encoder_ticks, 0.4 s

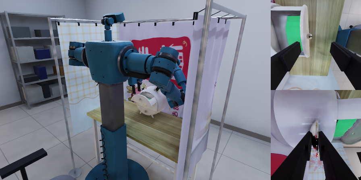R joints 146 -94 49 87 58 -101 -26, 464 -79 270, 0 53 -85, -100 0 0, 12. L joints 11 103 -10 -106 -79 98 -30, 274 3 286, 1 -14 -99, -100 -6 -1, 60. Camera -692 -782 750, 72 60 -34, 64 -77 0
3710,980,2611,3038,2710,901,1748,12,2174,3218,1939,843,1152,3162,1709,60

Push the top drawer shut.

3710,980,2611,3038,2710,901,1748,8,2204,3182,1963,765,1194,3129,1673,60
